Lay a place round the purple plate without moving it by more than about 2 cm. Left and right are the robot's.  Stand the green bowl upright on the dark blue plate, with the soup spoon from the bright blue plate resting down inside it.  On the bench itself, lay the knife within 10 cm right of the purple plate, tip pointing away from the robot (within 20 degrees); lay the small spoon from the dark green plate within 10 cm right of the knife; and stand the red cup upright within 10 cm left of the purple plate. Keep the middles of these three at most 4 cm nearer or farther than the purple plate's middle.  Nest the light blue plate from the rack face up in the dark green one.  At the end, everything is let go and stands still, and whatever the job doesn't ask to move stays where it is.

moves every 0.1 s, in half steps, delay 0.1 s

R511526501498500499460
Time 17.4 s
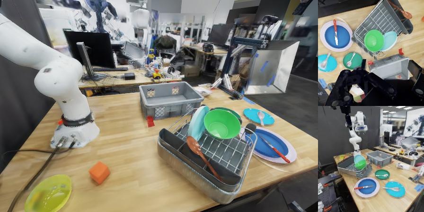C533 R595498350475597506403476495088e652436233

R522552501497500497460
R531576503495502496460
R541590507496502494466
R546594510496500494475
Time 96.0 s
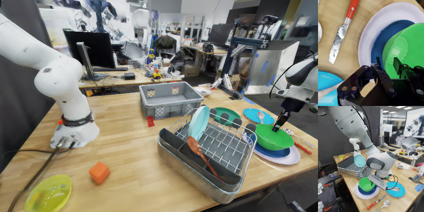C533 R655615377472592474431461438034e664466313

R516454514
R526428529501504498500
R531406543502508496500
R528416544501522492500
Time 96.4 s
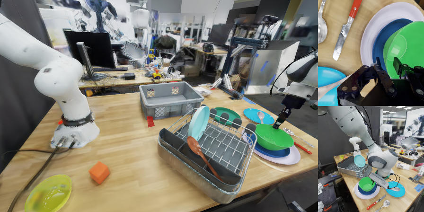C533 R658609381471592474430461440034e664465312

R523434541501534487500
R517460536501542483500
R508478535501546483500
R506486540503548484500
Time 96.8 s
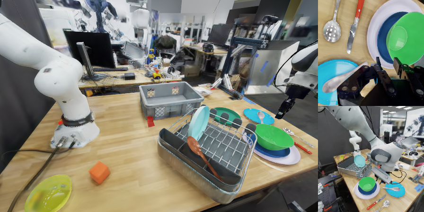C533 R661601388474594479418467454034e663463311

R505490546506550483500
R507492552506552483500
R509496552506552483500
R508502554507552484500
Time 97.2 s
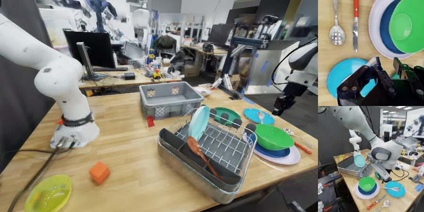C533 R662600394479597485406475476034e660463311

R508510554507552484500
R509518552507552485500
R512524551505552485500
R513528550505552485500
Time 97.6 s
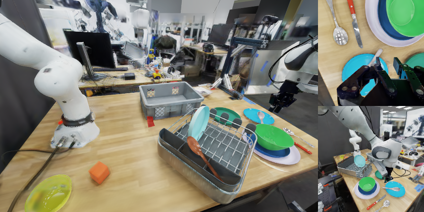C533 R663601401484598492401484500034e656464313

R513530550506552483500
R513534548507552484500
R513534543507548485500
R513530534505536489500
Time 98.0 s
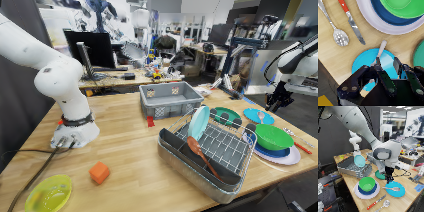C533 R664604407492600496403493525034e652468316

R513526530504532491500
R514524528506528492500
R513522525506526492500
R511522525505522494500
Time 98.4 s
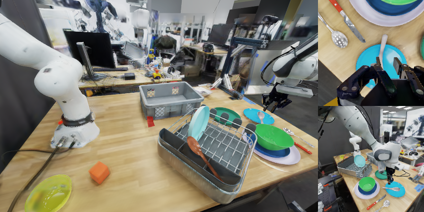C533 R665607410496600497408497538034e649471318

R509518519504518495500
R509518519504516495500
R510520518505518494500
R509518515504516495500
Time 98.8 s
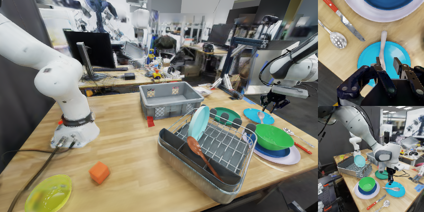C533 R666609412499600498411500546034e647473319

R508514512503510497500
R507512510505506498500
R507508508
R508506506
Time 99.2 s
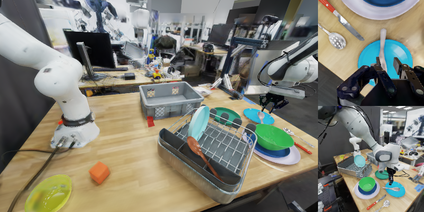C533 R666610413500600498413501549034e646474320

R506506505
R504506502
R503506499
R501504498
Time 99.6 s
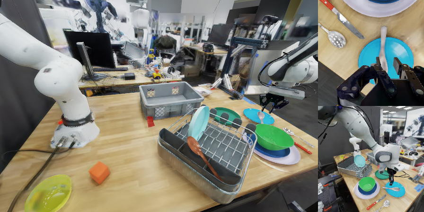C533 R667610414500600500413500550034e646475320

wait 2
R499498497
R500498496
R500498496
R499498497
R499496497
R499496497
R499496497
R499496497
R499496497
R498496499
R498496499
R498496499
hold
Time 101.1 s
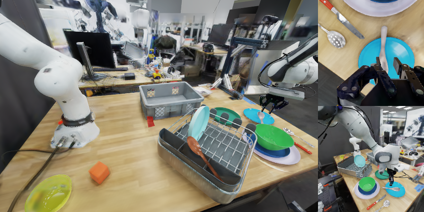C533 R667611413500600500413500550034e646475320

hold
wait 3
R496526498
R495550496
R496572498
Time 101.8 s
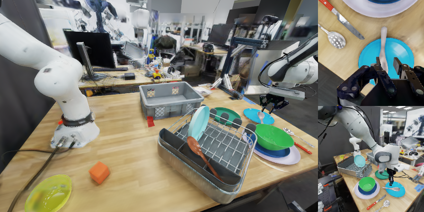C533 R667611412500600500413500550034e646475321

R497588503
R499592508
R499590513
R500566520
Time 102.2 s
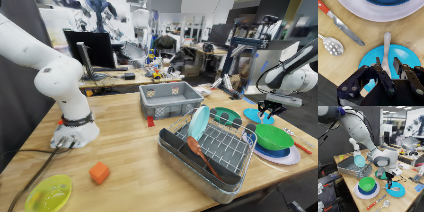C533 R666622410501600499413501550034e646479323

R500542524
R499524526
R499516526
R498514523
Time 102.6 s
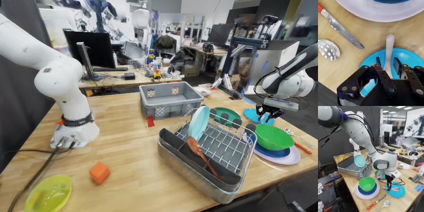C533 R666625410501600500413502550034e646483324

R500516520
R500516515501502503466
R502514510499502502466
R502510505499502502470
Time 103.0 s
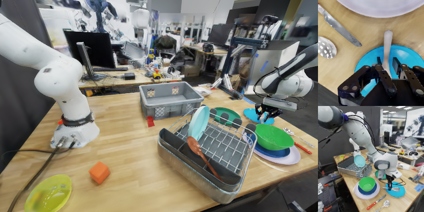C533 R666627412500600500413500550021e647484325

R499504502499500502479
R498498499497500501486
R497498497497500501486
R498498495498500499486
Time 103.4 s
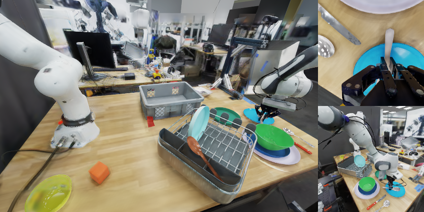C533 R666627413500600501414500550013e647485326

R498498495
R498500495
R498498495
R498498495
R498474495
R498448495
R498422495
R502402495
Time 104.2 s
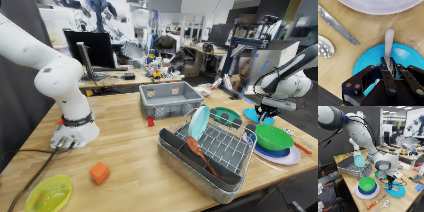C533 R665625414499600500413499550013e647484325

R506416492
R507440484
R509464480
R509482480
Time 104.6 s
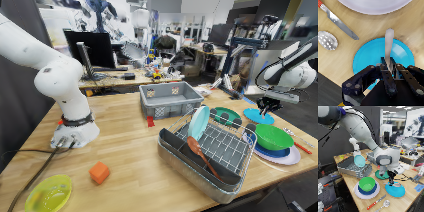C533 R665616415498600501414498550014e647479323

R510486483
R511486485
R509484489
R505484494
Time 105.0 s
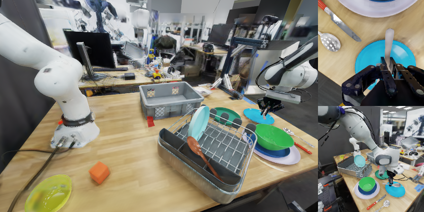C533 R666616413499600499413500550014e647478322

R503490497
R500496500
hold
R501504503
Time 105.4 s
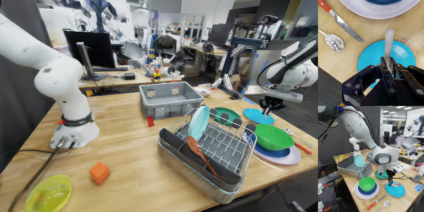C533 R666614412500600499414500550014e646476321

R502506505
R502504505
R500504504
R500504504
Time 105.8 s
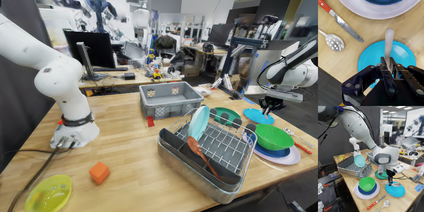C533 R666614412500600500414500550014e646476321

R500504504
R501504503
R501504503
R501504503
R501504503
R501504503
R501504503
R500502504
hold
R500500504
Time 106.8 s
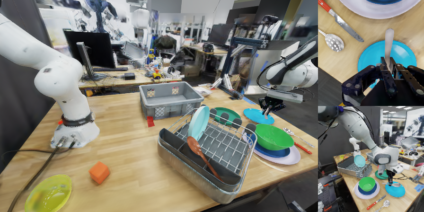C533 R666614412501600500414500550014e646476321

R500500504
hold
hold
hold
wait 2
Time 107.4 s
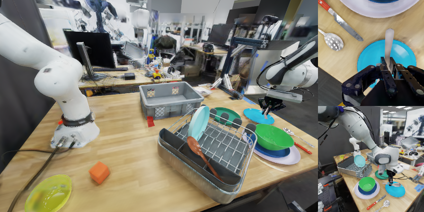C533 R666614413501600500413501550014e646476321

hold
R495482487495492502490
R491464476490484502490
R482438452481470502490
R475414434476460504490
R466404416473454505490
R460404400472452505490
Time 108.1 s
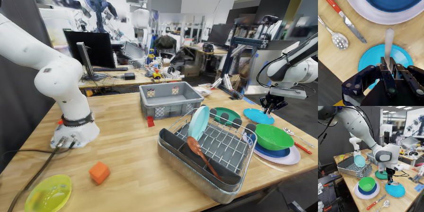C533 R665607408501600491407505536014e646472319

R455422387472452505490
R452440379472452505490
R460460396478462505490
R460472394480464506490
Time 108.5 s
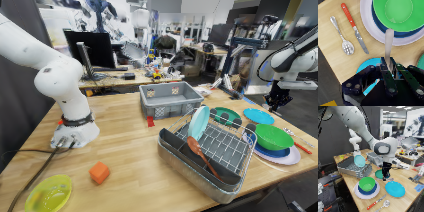C533 R660599396504598478401507514014e645465314

R462476390478462505490
R466478397480466504490
R461476392480464506490
R461474388478462505490
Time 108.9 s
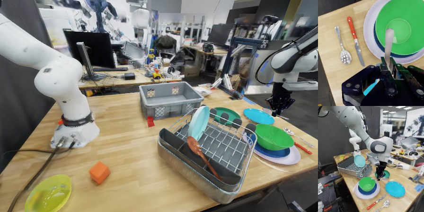C533 R656598385507595470400507498014e643461310

R464474396480464504490
R463476393480462504490
R461478388478460505490
R468480402480466504490
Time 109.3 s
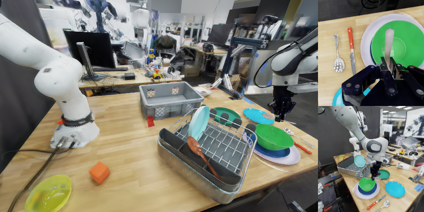C533 R651598373512592462402505480014e642458307

R471500403482470505490
R477518406485472504490
R483520417487478505490
R490536436491484505490
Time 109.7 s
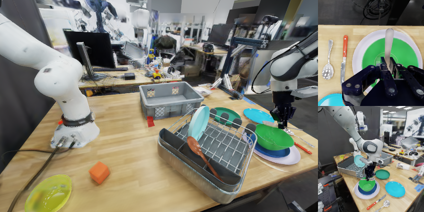C533 R648600361517588456405502468014e640457306

R493544457497490503490
R498550471498492504490
R497548477499494502490
R498544481501494503490
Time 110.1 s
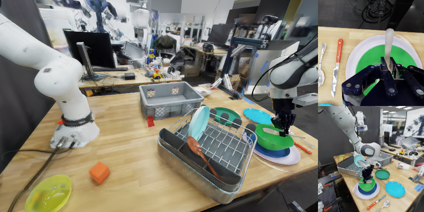C533 R648607357517588455406501466014e639458307

R496536485501494503490
R495530487
R495520487
R494518489
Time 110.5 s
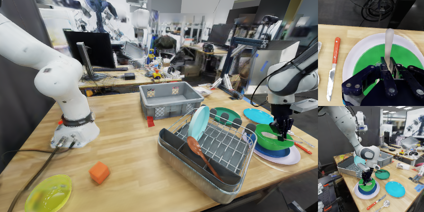C533 R648612357518588456406501465014e639461309

R494516489
R493518490
R493520490
R493516490
